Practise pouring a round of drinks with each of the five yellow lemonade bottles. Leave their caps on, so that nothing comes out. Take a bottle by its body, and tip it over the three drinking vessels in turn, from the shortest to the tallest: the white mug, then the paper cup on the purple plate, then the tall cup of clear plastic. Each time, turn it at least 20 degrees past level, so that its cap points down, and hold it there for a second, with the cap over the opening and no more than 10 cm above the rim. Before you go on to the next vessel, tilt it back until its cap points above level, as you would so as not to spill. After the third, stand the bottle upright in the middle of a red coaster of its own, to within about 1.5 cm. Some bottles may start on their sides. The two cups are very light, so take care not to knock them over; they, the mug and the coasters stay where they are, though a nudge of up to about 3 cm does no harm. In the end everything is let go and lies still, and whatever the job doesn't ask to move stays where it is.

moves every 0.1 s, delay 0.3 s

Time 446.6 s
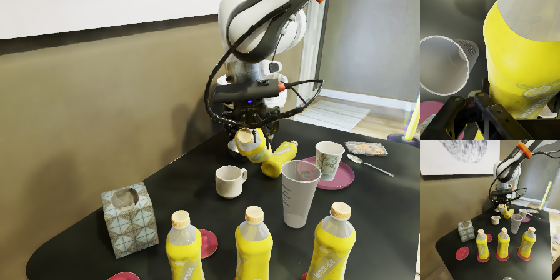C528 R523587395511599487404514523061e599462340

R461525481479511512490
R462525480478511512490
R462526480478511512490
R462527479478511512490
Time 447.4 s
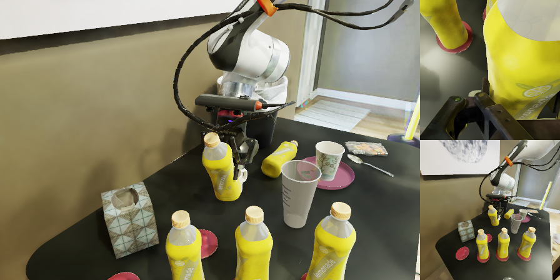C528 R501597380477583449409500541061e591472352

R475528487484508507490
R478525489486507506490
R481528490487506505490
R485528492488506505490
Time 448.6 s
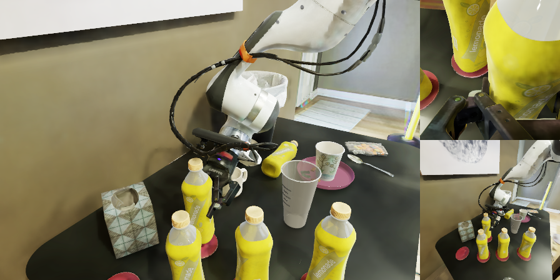C528 R486614370453556432417497555061e583490365

R500517500497501499490
R500517500497501498490
R500515500497501498490
R501513500497501498490
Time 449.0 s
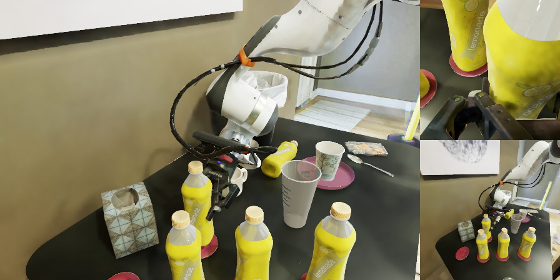C528 R486616370452555431417497555061e583492366

R501512499497501498490
R502511499497501498490
R502510499497501498490
R502509499498501498490
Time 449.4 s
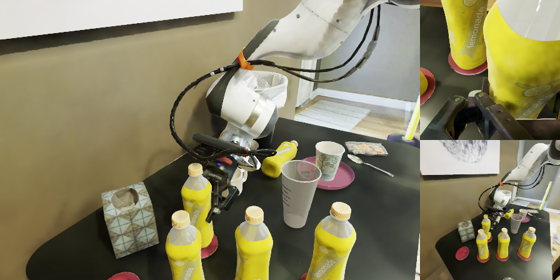C528 R485617370452555431417497555061e582494367

R501506500
R500503500
hold
hold
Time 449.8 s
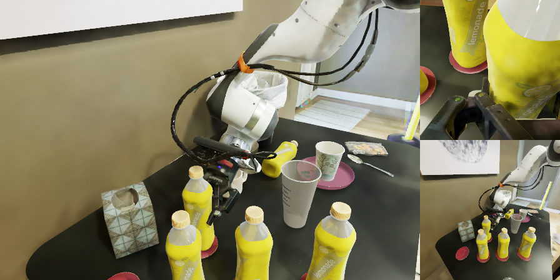C528 R486619370452554431417498556061e582495367

hold
hold
hold
hold
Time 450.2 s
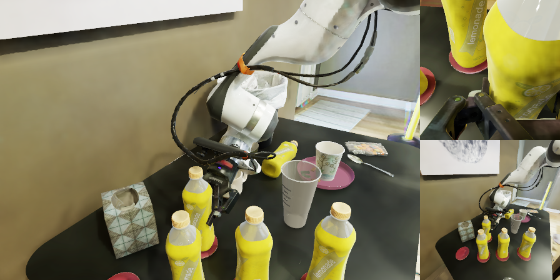C528 R486620370452554430417499556061e582496368

hold
R501500501501500500527
R501500501501500500527
R501500501501500500527
R502499502501500500520
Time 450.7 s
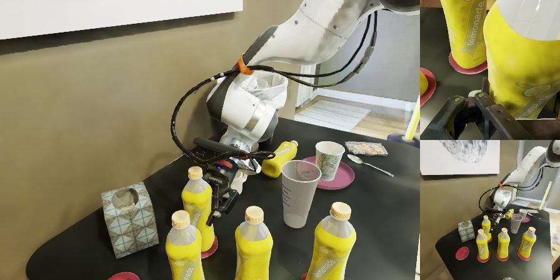C528 R486619370452554430417500556061e582496368

R514488517501500499512
R526476533
R533470542
R537467544501500498500
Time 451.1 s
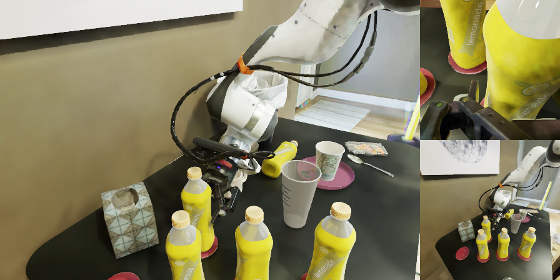C528 R485619370452554430417499556086e582495368

R537469540501500497500
R530477525501499496500
R530481521502499496500
R531484521503499495500
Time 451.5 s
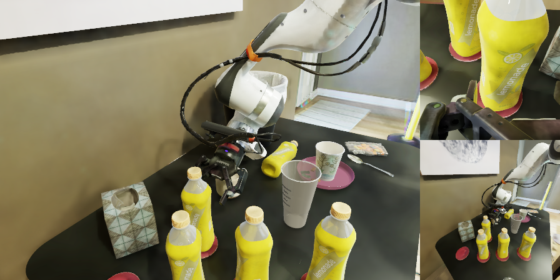C528 R492613383451555432418499558088e586492370

R536484526504499495500
R532485521502499495500
R535485523502499496500
R537486524503499496500
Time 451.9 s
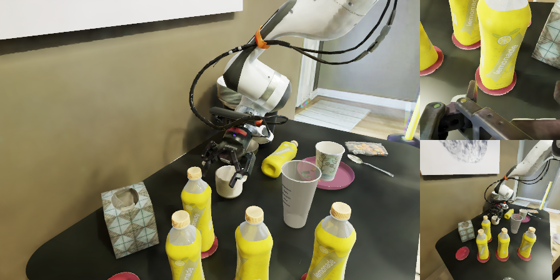C528 R498608392453559434419499558088e590489371

R539487527504499495500
R533489521503499496500
R534489521503499496500
R536491523504499496500
